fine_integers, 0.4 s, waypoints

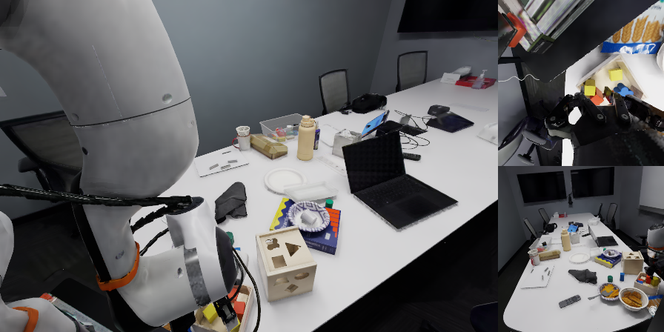R 212 -199 86, -9 -14 -99, 57 81 -17, 52. Camera 33 -380 683, 76 35 -55, 38 -92 -7
21218,-19868,8631,-9299,-29394,2495,5188

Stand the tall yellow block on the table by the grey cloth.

21549,-20260,6984,-9333,-29335,2472,5180
